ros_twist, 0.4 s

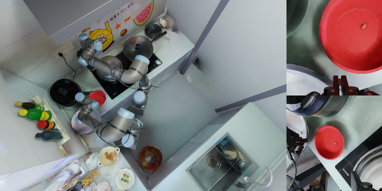R 483 -332 349, -6 47 -88, 11 -87 -47, 40. L 458 -35 126, -1 -1 -100, -84 -55 1, 7. Camera -124 130 1582, 6 -26 -96, -97 -24 0

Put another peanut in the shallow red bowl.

right_twist: {linear: {x: 0.000, y: 0.000, z: 0.000}, angular: {x: 0.00, y: 0.00, z: 0.00}}
right_gripper: {position: 0.040}
left_twist: {linear: {x: -0.007, y: -0.131, z: -0.040}, angular: {x: 0.00, y: 0.00, z: -1.11}}
left_gripper: {position: 0.006}
